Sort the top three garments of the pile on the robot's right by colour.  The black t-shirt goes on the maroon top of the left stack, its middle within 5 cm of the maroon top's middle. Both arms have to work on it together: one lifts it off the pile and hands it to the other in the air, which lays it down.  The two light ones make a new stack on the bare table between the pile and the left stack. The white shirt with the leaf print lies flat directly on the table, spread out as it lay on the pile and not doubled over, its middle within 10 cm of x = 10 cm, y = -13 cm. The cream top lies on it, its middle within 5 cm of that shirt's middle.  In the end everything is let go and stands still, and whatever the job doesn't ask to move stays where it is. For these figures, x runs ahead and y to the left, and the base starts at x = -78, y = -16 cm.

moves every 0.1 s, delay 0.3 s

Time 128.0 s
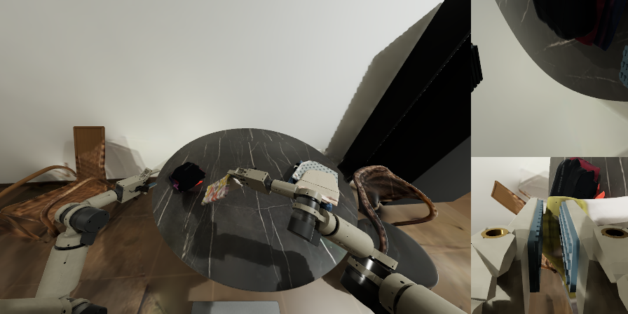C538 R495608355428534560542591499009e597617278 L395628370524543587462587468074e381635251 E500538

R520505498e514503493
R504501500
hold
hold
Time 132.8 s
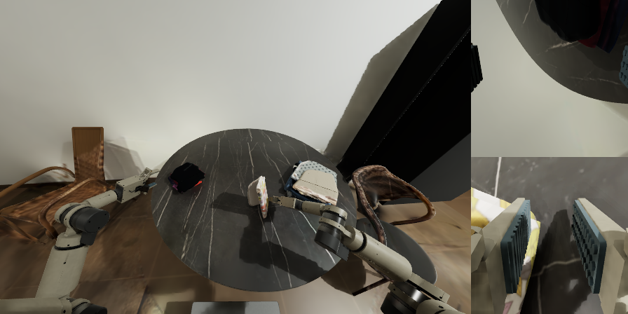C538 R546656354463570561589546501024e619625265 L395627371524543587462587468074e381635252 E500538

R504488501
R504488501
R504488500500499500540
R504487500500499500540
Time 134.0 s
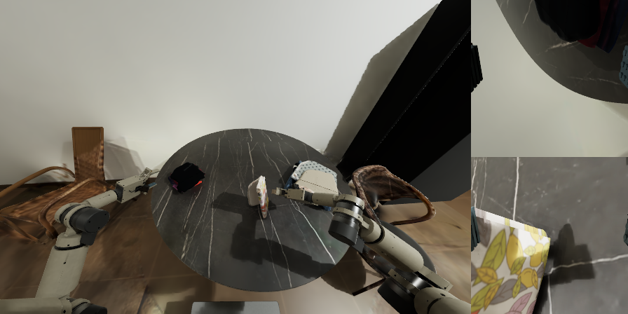C538 R551642354463570561589546501075e622620270 L395628371524543587462587468074e381635252 E500538

hold
hold
hold
R503498501499502501500e500500501
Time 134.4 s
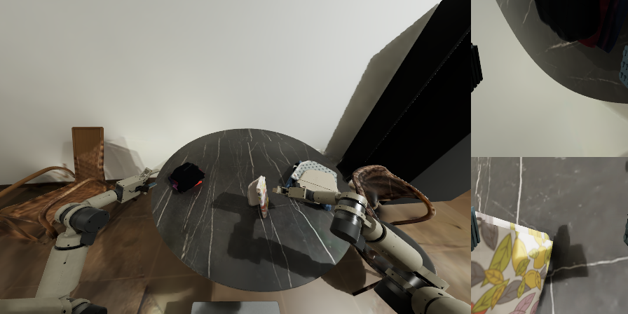C538 R551640355463570561589546501075e621621271 L395628371524543587462587468074e381635252 E500538

R511487503497509505500e498498505
R520474505494516511500e497495509
R526465505491521515500e496492513
R530461502490525517500e494489516
R531461498490526519500e494489516
R529464495490524519500e494489515
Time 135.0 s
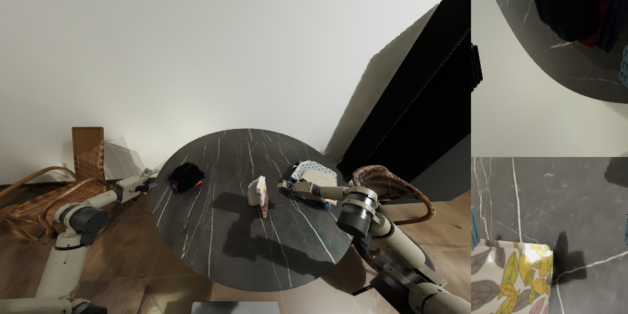C538 R558633356466571562582555482075e620619273 L395628371524543587462587468074e381635252 E500538

R524470493491520516500e494489514
R518478493493515513500e496492511
R510487495496509508500e498496506
R503495498499503503500e499499502
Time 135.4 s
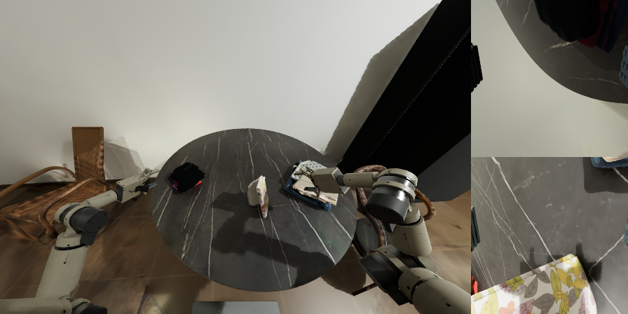C538 R572618354471573562551567446075e617615279 L395628371524543587462587468074e381635252 E500538

hold
hold
hold
hold
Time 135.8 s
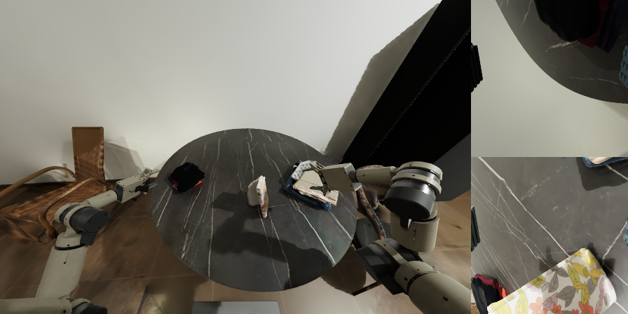C538 R575613352471573562538568438075e616612282 L395628371524543587462587468074e381635252 E500538

L504502501499500499500e500500502
L517503503498503495500e501499504
L535505504497506490500e501498506
L551506504496509486500e501498508
L565507502494511483500e502496510
L574507498491512479500e503495513
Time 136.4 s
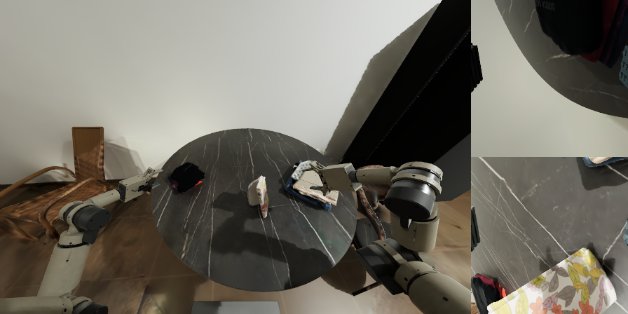C538 R575613352471573562538568438075e616612282 L401628372530543585466588467074e381634253 E500538

L581507492488513477500e503494514
L583505487485513476500e504493516
L583504482481512475500e504492517
L579503477478511475500e504492517
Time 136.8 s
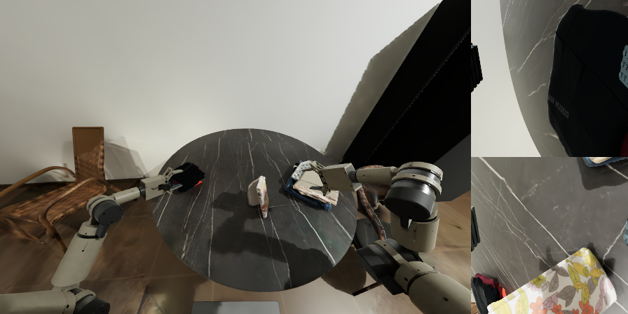C538 R575613352471573562538568438075e616612282 L431631371556539573487591461074e382633257 E500538

L573503474476510476500e504492517
L565503474474508478500e505491517
L557503475473507480500e505491516
L549504478473505482500e505490515
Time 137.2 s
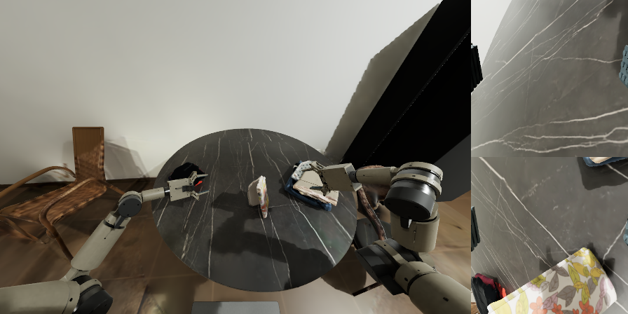C538 R575613352471573562538569438075e616612282 L467633363581531550511576436074e384629265 E500538

L540506482473503485500e504491514
L533507485474501488500e504491513
L526508488476500490500e504492511
L519509491479500492500e504493509
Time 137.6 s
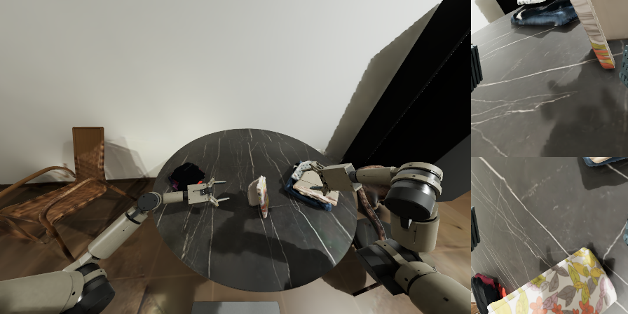C538 R575613352471573562538569438075e616612282 L491634353593521532522538410074e386625271 E500538

L514508495483499495500e503494508
L510506498488499497500e502496506
L505504499493499498500e501498503
Le500500501
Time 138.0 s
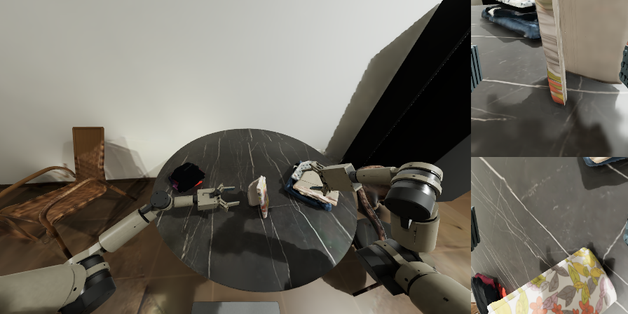C538 R575613352471573562538569438075e616612282 L501637348595517525525502403074e388622276 E500538

hold
hold
hold
hold
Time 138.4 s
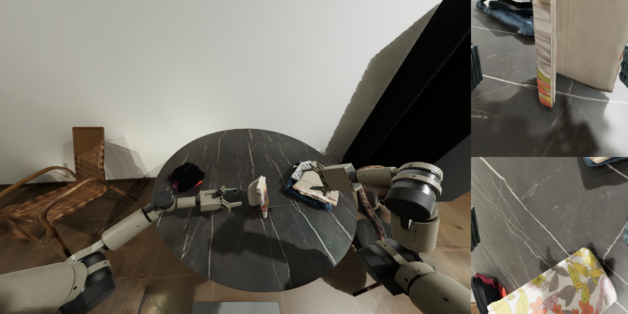C538 R575613352471573562538569438075e616612282 L503638348595516525526493404074e388621277 E500538

L506501502500500500470
L511502503500500500470
L513502504500500500478
L513502504500500500495
L513502504
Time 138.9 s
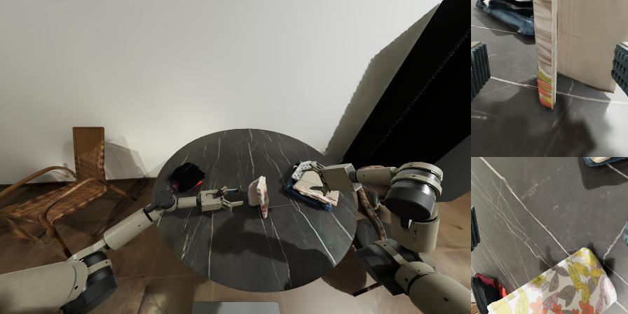C538 R575613352471573562538569438075e616612282 L505639348595517525526493404058e390621277 E500538

L509501503
L509501503
L512502503
L513502503
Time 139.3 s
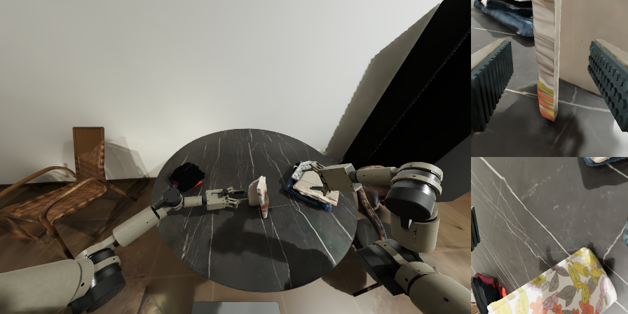C538 R575613352471573562538569438075e616612282 L510640350595517525527493404044e395619279 E500538

L513502504
L514502504
L509501503
L503500501500500499460
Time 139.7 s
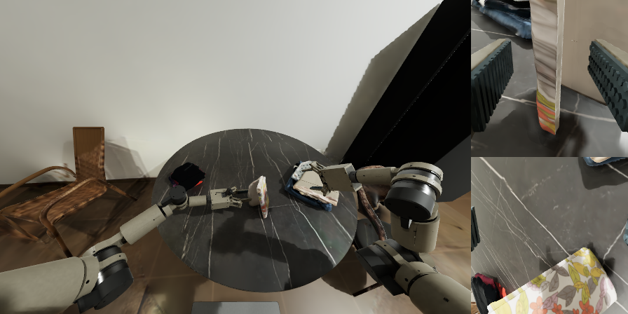C538 R575613352471573562538569438075e616612282 L515641351595517525526493404044e401617280 E500538

L500500500500500500460
L500500500500500500466
L500500500500500500485
L500500500500500500488
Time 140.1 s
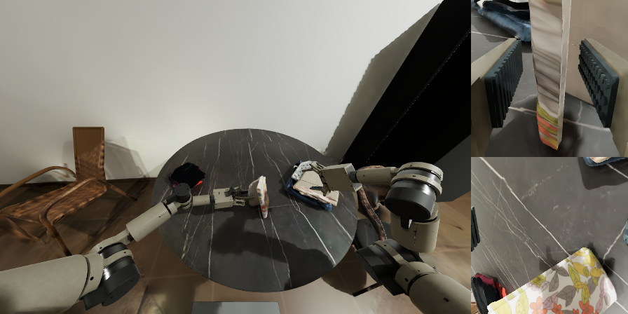C538 R575613352471573562538569438075e616612282 L518641352595516525526492404024e405615281 E500538

L500500500500500500488
L500500500500500500489
L500495500
L500489500
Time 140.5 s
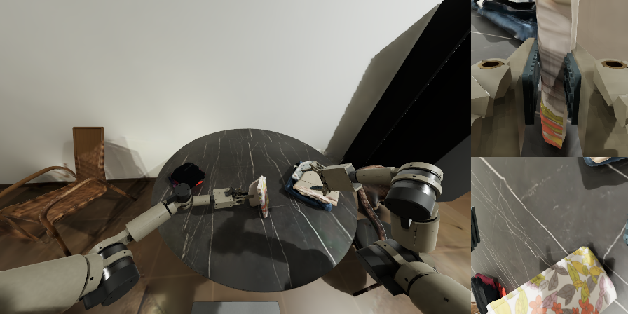C538 R575613352471573562538569438075e616612282 L518641352595516525526492404012e405615281 E500538

L499486500
L499486500
L499487500
L499488500e489494508
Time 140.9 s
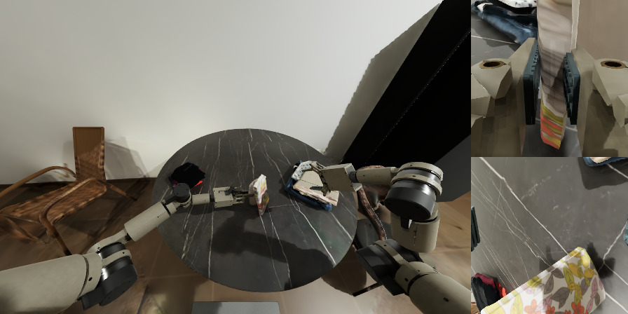C538 R575613352471573562538569438075e616612282 L518638352595516525526492404011e403615282 E500538

L499487500e489493508
L499487500
L500487500
L499487500
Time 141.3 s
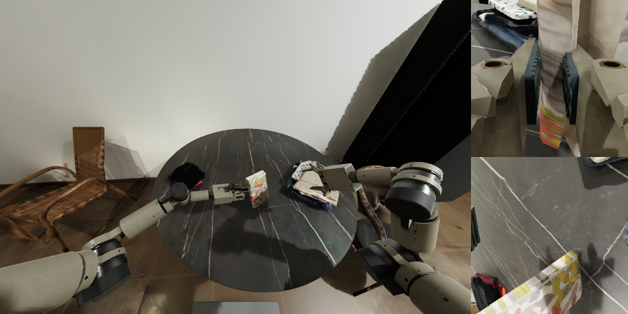C538 R575613352471573562538569438075e616612282 L517632352595516525526492404011e399613284 E500538

L499486500
L499487500
L499487500
L500487500
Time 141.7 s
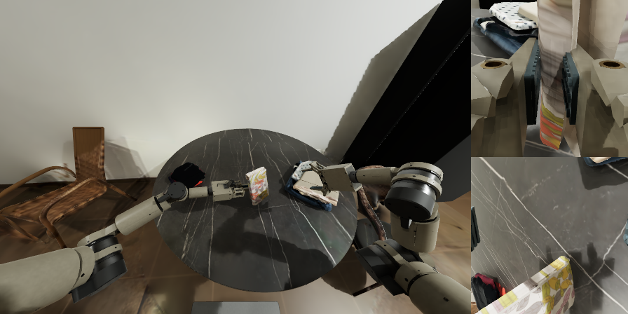C538 R575613352471573562538569438075e616612282 L517626352595516525526492404010e396611286 E500538

L500487499
L499486499e499500500
L499486500e501501499
L500487500
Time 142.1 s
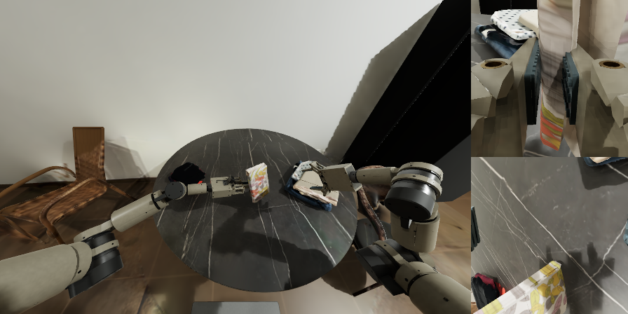C538 R575613352471573562538569438075e616612282 L517620352595516525526492404010e394609288 E500538

L500493500
hold
hold
hold
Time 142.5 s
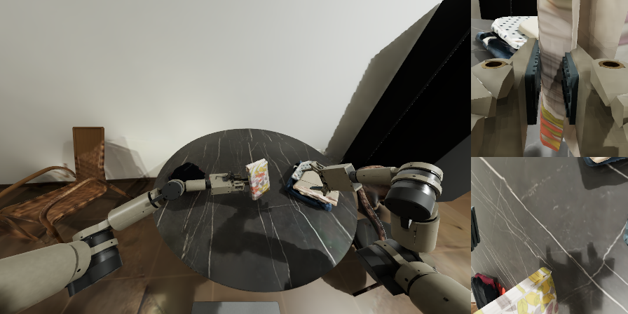C538 R575613352471573562538569438075e616612282 L517615352595516525526492404010e393608289 E500538

L500500500501500500490e501500500
L502501500505501502490e502499501
L505501500510502504490e505498502
L507500501514503505490e507497502
L509501501517503506490e508496503
L511501501521504507490e508495503
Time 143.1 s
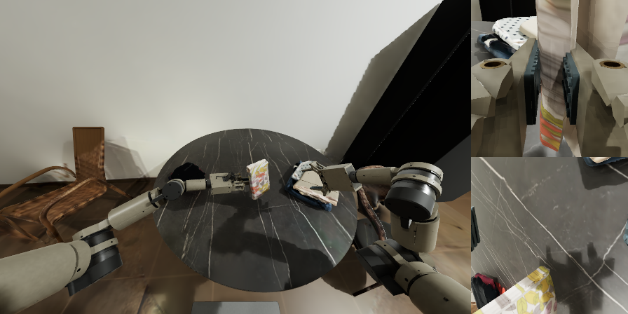C538 R575613352471573562538569438075e616612282 L517615352595517525526498403011e394607289 E500538

L512501500524505508490e510494503
L513499500525505508490e511494503
L513499500528506509490e512493503
L514499500529507510490e512492503
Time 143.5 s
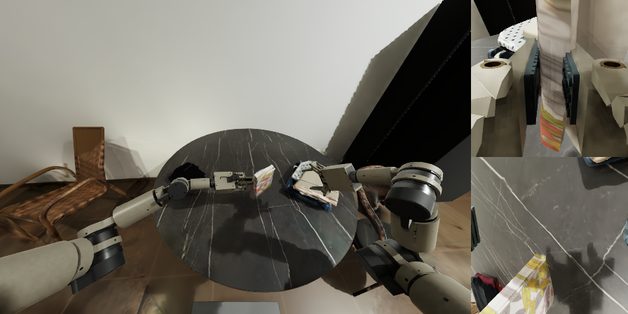C538 R575613352471573562538569438075e616612282 L521615353595520525519529406011e397605290 E500538

L515499500529507510490e513491503
L514498500530507510490e512492503
L514498500530507510490e512492502
L514498500529507510490e512492502
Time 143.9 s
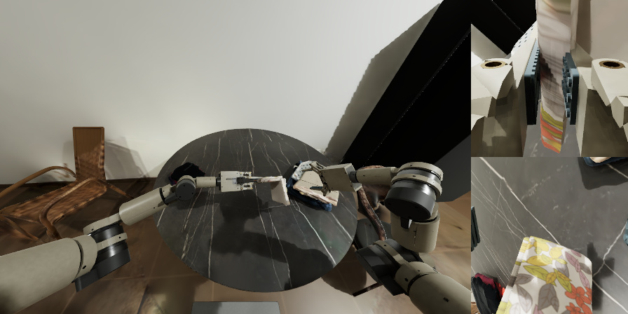C538 R575613352471573562538569438075e616612282 L527615353594523525503567426010e402602292 E500538

L513497500527507509490e511492502
L511497500525507508490e510493502
L510497499522506508490e509494501
L509497499519505507490e508494501
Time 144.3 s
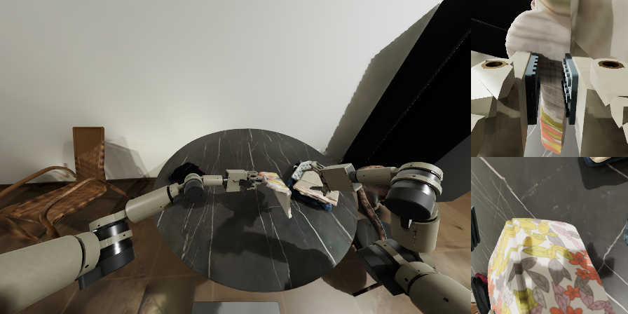C538 R575613352471573562538569438075e616612282 L533615353593526526484592463010e408599293 E500538

L507498500515504505490e506495501
L505498500511503503490e504497500
L503499499507502502490e503499500
Le501499500
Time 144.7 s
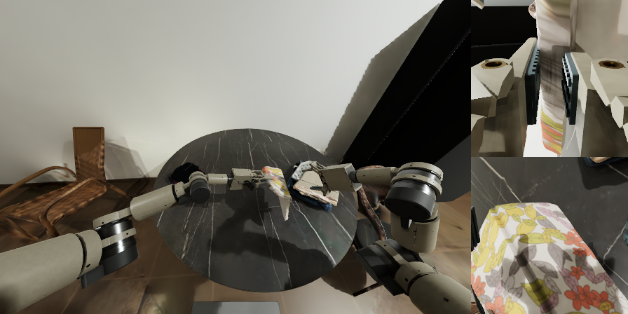C538 R575613352471573562538569438075e616612282 L536614353592528527473596492010e411596293 E500538

hold
hold
hold
hold
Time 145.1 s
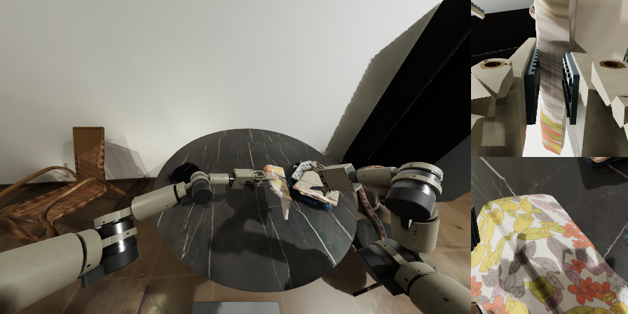C538 R575613352471573562538569438075e616612282 L538613353592529527469595504011e412595293 E500538

L499506501
L497512501
L497514501
L497514501e506516490
L496513500e506518488
L497513500
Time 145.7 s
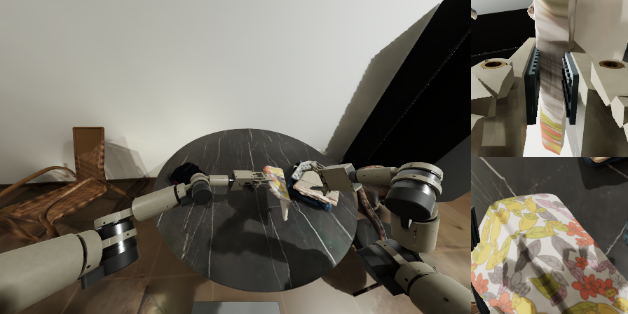C538 R575613352471573562538569438075e616612282 L537616353592529527469595504010e412597293 E500538

L497512500
L495511500
L492511501
L491511502
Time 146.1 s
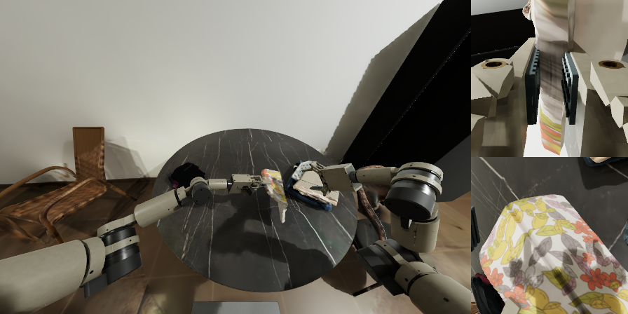C538 R575613352471573562538569438075e616612282 L536622353592529527469595504010e413601290 E500538

L491511501
L491511501e497510494
L494508501e500507495
L493504501
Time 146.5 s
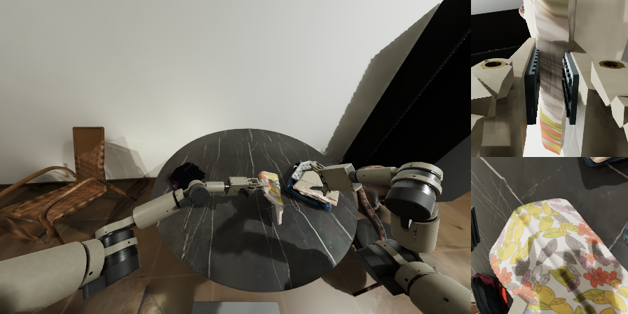C538 R575613352471573562538569438075e616612282 L532626354592529527469595504011e411604289 E500538

L489503501
L487504501
L487504502
L487504502
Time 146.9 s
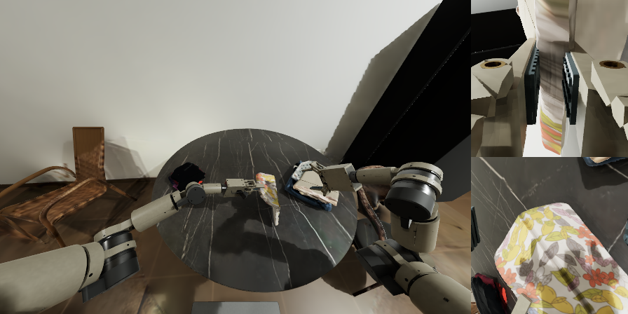C538 R575613352471573562538569438075e616612282 L529629354592528527469595504011e409606287 E500538

L489503501
L491503501
L492503501
L492503501
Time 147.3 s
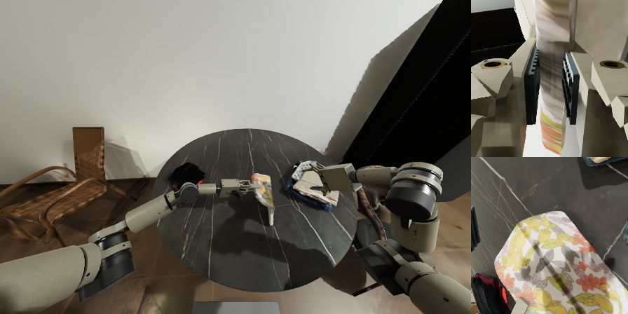C538 R575613352471573562538569438075e616612282 L523630355592528527469595504011e405608287 E500538

L493503501
L493502501
L494502501
L495502501
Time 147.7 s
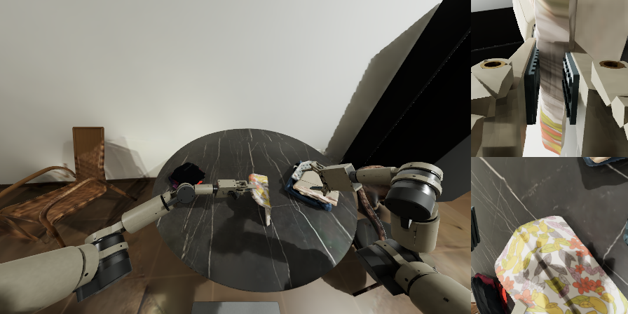C538 R575613352471573562538569438075e616612282 L520631355592529527469595504011e402609287 E500538

L495502500
L495502500
L496502500
L497501501
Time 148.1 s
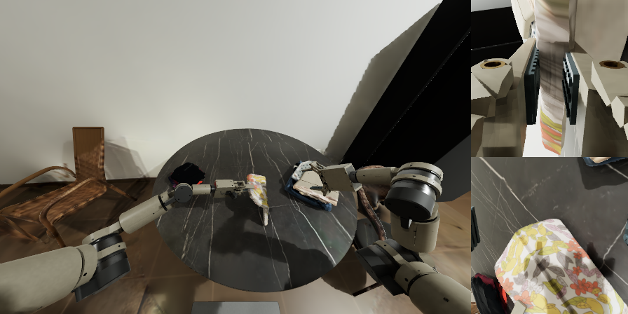C538 R575613352471573562538569438075e616612282 L517632355592529527469595504011e400610287 E500538

L497501501
L497501500
L497501500
L497502500
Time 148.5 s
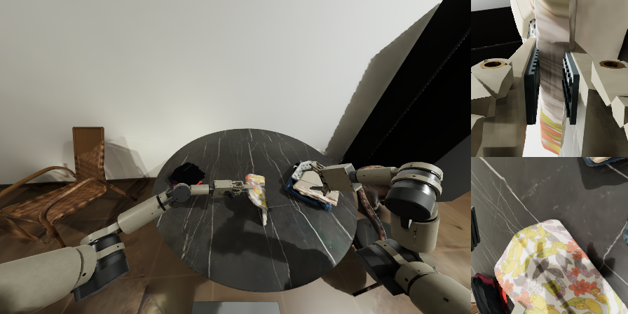C538 R575613352470573562538569438075e616612282 L516633356592528527469595504011e399610286 E500538

L498501500
L498501500
L498501500
L498501500
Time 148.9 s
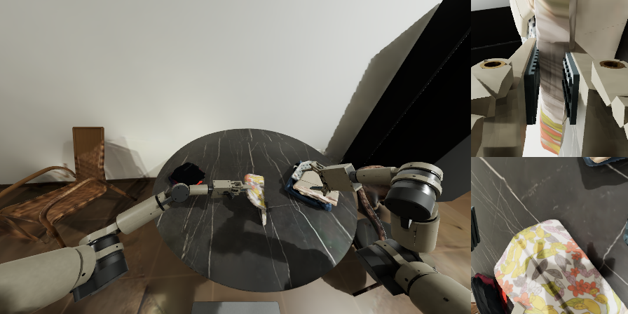C538 R575613352471573562538569438075e616612282 L515633356592528527469595504011e398611286 E500538

L498501500
L497501500
L497502500
L498502500
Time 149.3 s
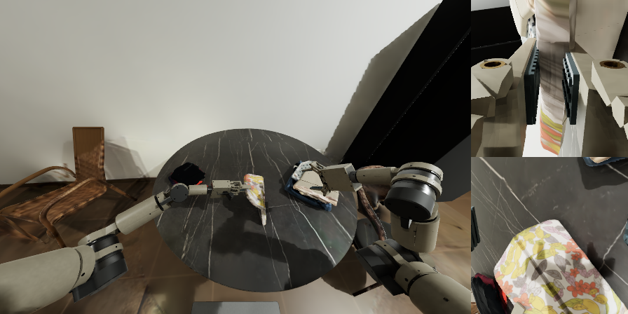C538 R575613352470573562538569438075e616612282 L514633356592528527469595504011e397611286 E500538

L498501500
hold
hold
hold
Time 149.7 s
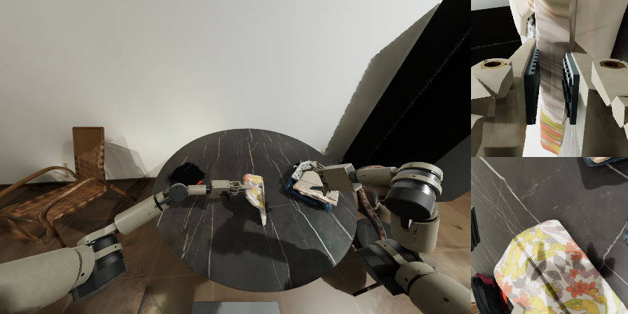C538 R575613352470573562538569438075e616612282 L513633356592528527470595504011e396611286 E500538

hold
L495504501
L490507502
L488508502
L488508501
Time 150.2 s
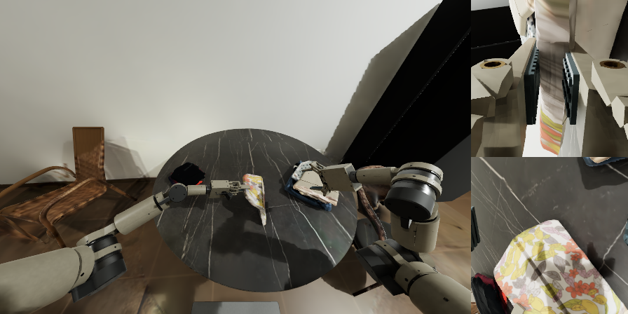C538 R575613352470573562538569438075e616612282 L512633356592528527470595504011e396611286 E500538

L488507501
L491505501
L492507502
L491509502499500501490
